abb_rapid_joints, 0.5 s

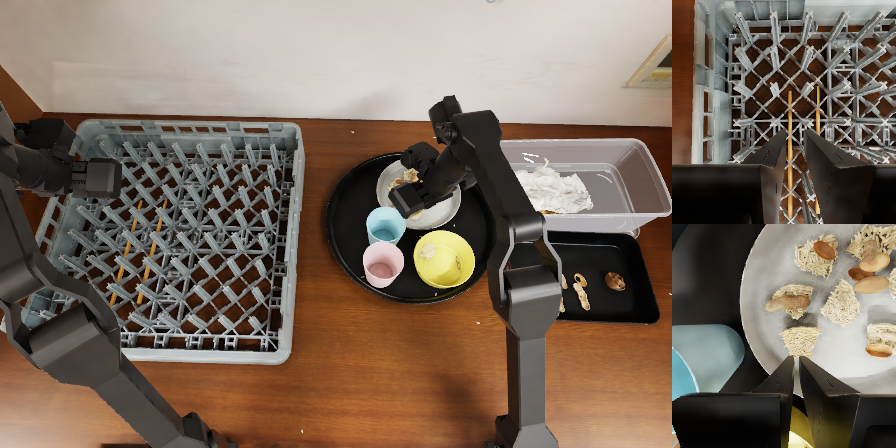R joints 9 140 130 -79 -13 -23, 467 -131 62, 0 22 -98, 52 -83 -19, 4. L joints 32 127 132 -76 12 33, 434 477 200, 38 0 -92, -3 -100 -1, 13. Camera 56 40 805, 44 0 -90, 0 -100 -1
T_ROB_R: MoveAbsJ [9.1,139.6,130.4,-79.0,-12.7,-22.6], vmax, fine, tool0;
T_ROB_R: g_MoveTo 4.0;
T_ROB_L: MoveAbsJ [32.2,126.5,132.3,-76.5,11.6,32.5], vmax, fine, tool0;
T_ROB_L: g_MoveTo 13.3;

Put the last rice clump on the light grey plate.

T_ROB_R: MoveAbsJ [9.4,134.4,122.8,-77.9,-10.0,-27.0], vmax, fine, tool0;
T_ROB_R: g_MoveTo 4.2;
T_ROB_L: g_MoveTo 13.5;
